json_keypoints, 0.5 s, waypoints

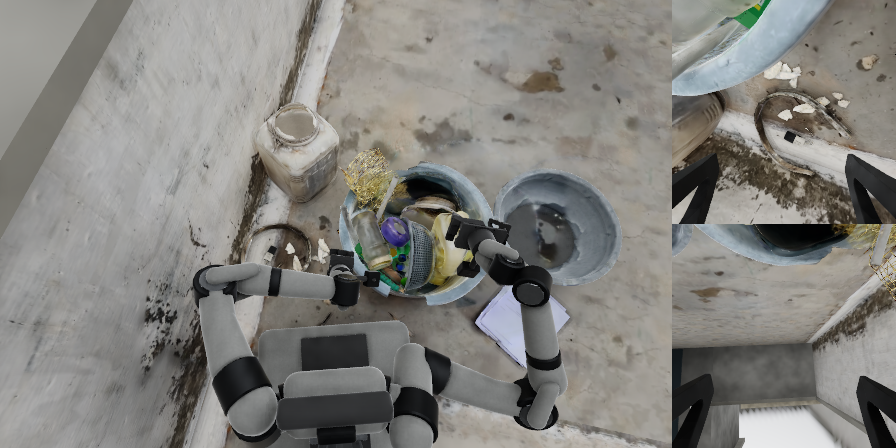R 382 -360 541, 78 -14 -62, 22 97 6, 89. L 333 -24 327, 40 5 -91, -90 20 -38, 81. Camera 61 -8 1404, 36 -2 -93, -7 -100 -1
{"right": {"points": [289.1, -343.8, 614.5, 370.2, -413.4, 537.3, 394.2, -307.3, 543.8]}, "left": {"points": [284.9, -30.7, 437.0, 287.7, -14.1, 307.9, 378.7, -34.4, 346.8]}}

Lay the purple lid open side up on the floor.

{"right": {"points": [284.9, -395.4, 607.3, 360.7, -467.0, 526.4, 391.1, -362.1, 536.4]}, "left": {"points": [296.5, -92.5, 446.5, 310.2, -71.2, 320.2, 391.8, -95.4, 359.8]}}
